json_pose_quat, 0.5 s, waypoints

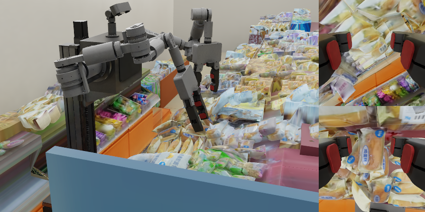R 457 35 153, 34 12 -93, 2 -99 -12, 106. L 381 434 191, 0 -2 -100, -68 -74 1, 106. Camera 853 -1681 880, -32 88 -34, 94 34 0
{"right": {"position": [0.457, 0.035, 0.153], "rotation": [0.062, -0.983, 0.000, -0.172], "gripper": 0.106}, "left": {"position": [0.381, 0.434, 0.191], "rotation": [0.008, 0.932, -0.362, 0.001], "gripper": 0.106}}

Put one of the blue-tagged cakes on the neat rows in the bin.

{"right": {"position": [0.475, 0.042, 0.114], "rotation": [0.062, -0.983, 0.000, -0.173], "gripper": 0.101}}
